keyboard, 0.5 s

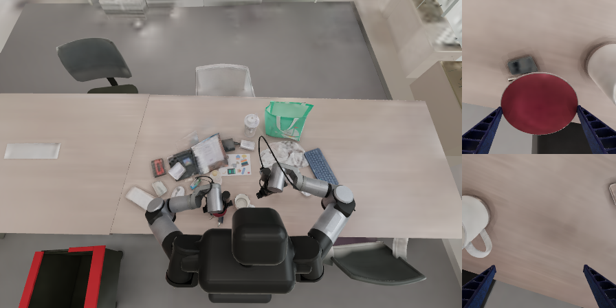R 218 1190 226, 0 100 0, 92 0 40, 103. L -65 1219 144, 1 100 0, 97 -1 25, 90. Camera 1358, 0 93 36, 100 0 0

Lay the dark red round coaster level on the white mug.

R> d93 r2 w21 e3 L> d94 r29 w31 e3 x18
